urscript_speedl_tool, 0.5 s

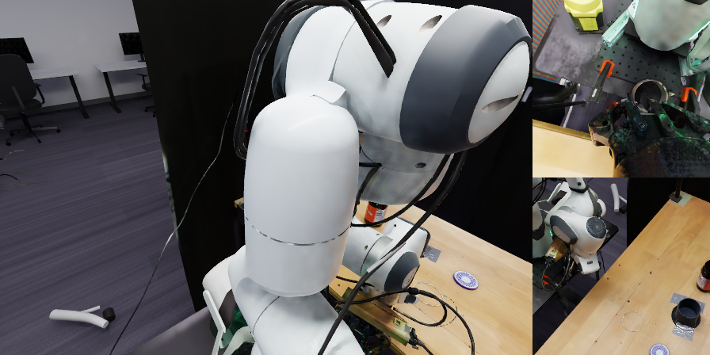R 198 695 329, -31 90 -31, -80 -7 59, 30. Camera 722, 0 53 85, 100 0 0

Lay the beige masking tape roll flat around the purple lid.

speedl(in_tool([-0.001, 0.000, 0.023, 0.00, 0.00, 0.00]), a=5)
rq_move(168)
